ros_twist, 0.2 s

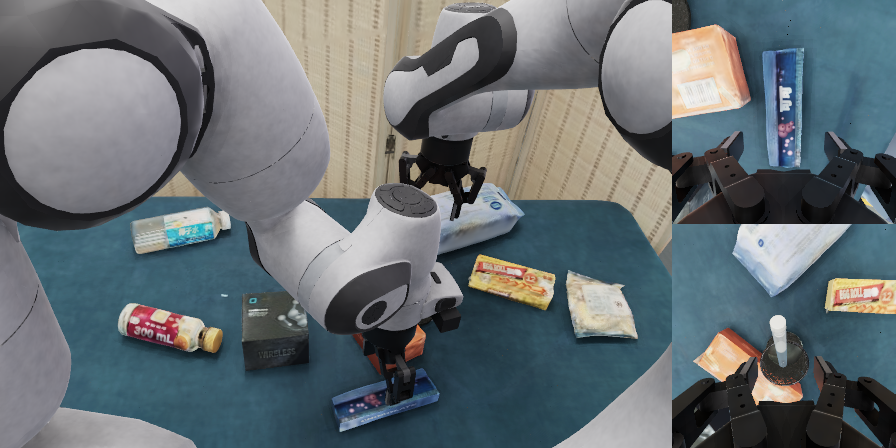R 523 -145 207, 0 0 -100, -33 -95 0, 55. L 277 -50 88, 1 0 -100, -94 -33 -1, 80. Camera -186 32 774, 76 -1 -65, 0 -100 3

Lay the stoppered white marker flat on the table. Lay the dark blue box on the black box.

right_twist: {linear: {x: 0.001, y: 0.000, z: -0.016}, angular: {x: -0.01, y: 0.00, z: 0.07}}
right_gripper: {position: 0.055}
left_twist: {linear: {x: -0.001, y: -0.002, z: -0.018}, angular: {x: 0.00, y: 0.00, z: 0.00}}
left_gripper: {position: 0.080}
